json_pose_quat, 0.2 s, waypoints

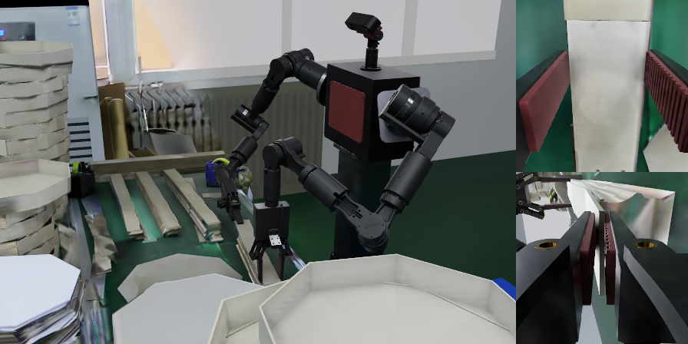R 373 -58 68, 10 98 -20, -2 -20 -98, 6. L 409 327 78, 1 0 -100, 100 -10 1, 51. Camera 938 1678 920, -32 -88 -34, -94 34 0
{"right": {"position": [0.373, -0.058, 0.068], "rotation": [0.632, -0.773, 0.041, -0.031], "gripper": 0.006}, "left": {"position": [0.409, 0.327, 0.078], "rotation": [0.002, 0.741, 0.672, 0.004], "gripper": 0.051}}

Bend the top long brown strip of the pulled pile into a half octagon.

{"right": {"position": [0.372, -0.058, 0.076], "rotation": [0.632, -0.773, 0.042, -0.030], "gripper": 0.000}, "left": {"position": [0.409, 0.326, 0.080], "rotation": [0.002, 0.741, 0.671, 0.004], "gripper": 0.084}}
